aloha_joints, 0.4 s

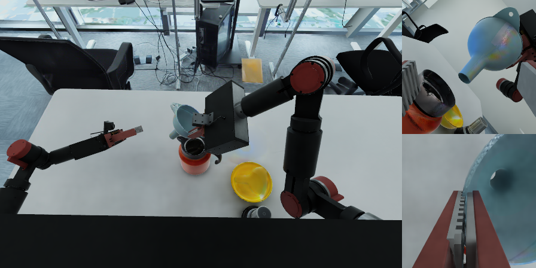R joints 136 -113 -98 -95 28 120 -52, 370 22 301, 10 63 -77, 99 -1 12, 1. L joints -81 -75 90 -99 -116 72 43, 414 202 238, 27 -94 18, -64 -4 77, 61. Torso joints 619. Base. Head 0 60. Camera 109 3 734, 52 0 -86, 1 -100 1
[-1.412, -1.312, 1.578, -1.723, -2.022, 1.251, 0.749, 0.87, 2.379, -1.973, -1.710, -1.656, 0.491, 2.100, -0.900, 0.02, 0.619, 0.000, 0.000, 0.000, 0.000, 1.050]

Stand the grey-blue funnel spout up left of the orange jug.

[-1.278, -1.442, 1.544, -1.815, -2.028, 1.219, 0.892, 0.87, 1.988, -1.942, -1.481, -1.712, 0.787, 1.798, -1.081, 0.00, 0.619, 0.000, 0.000, 0.000, 0.000, 1.049]
